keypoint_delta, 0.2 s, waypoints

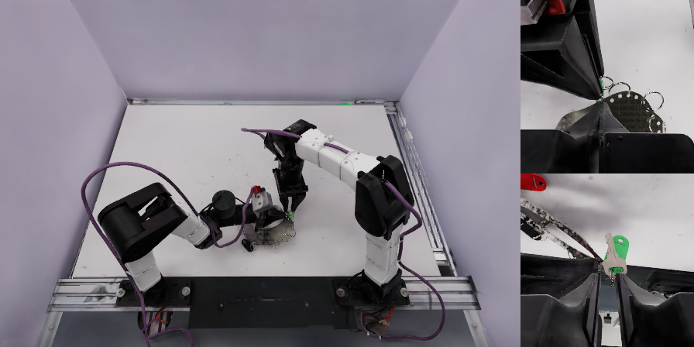R 87 739 333, -4 98 -19, 99 6 13, 14. L 66 754 313, 98 11 18, 18 -5 -98, 1. Camera 854, 0 86 52, 100 0 0

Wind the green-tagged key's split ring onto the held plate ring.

R500500499509501502501499501 L500500500501498501503498492
